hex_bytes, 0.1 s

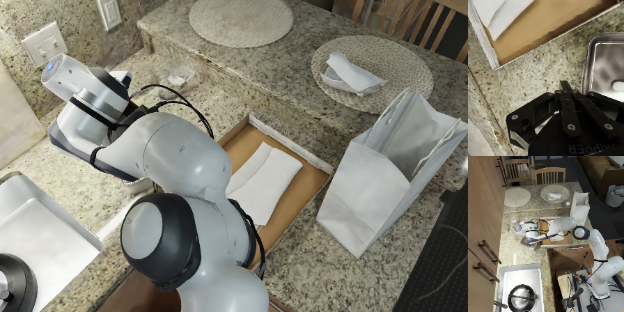R -208 794 669, 45 87 21, -78 50 -37, 0. Camera 804, 0 80 60, 100 0 0

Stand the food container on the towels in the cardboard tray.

7FA82C87F800800800FEF
